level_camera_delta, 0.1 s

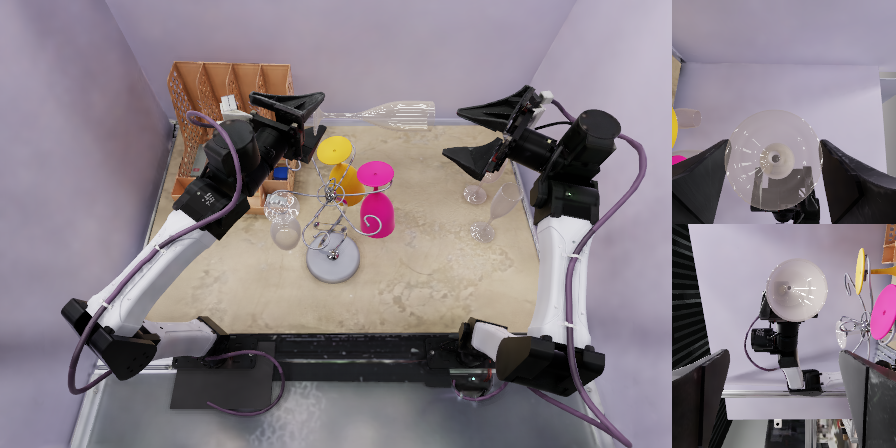R 209 478 445, -82 0 58, -1 100 -3, 88. L -38 484 495, 44 2 90, 2 -100 2, 70. Camera 951, 0 87 49, 100 0 0

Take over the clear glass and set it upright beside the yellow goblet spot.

R500500500500500500501 L500499500500500500459
